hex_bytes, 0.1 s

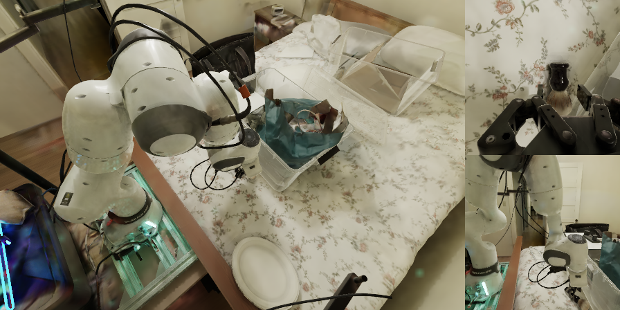R 48 851 505, -2 97 24, 34 -22 91, 55. Camera 901, 0 83 56, 100 0 0

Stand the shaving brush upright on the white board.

8007FD842800800800616
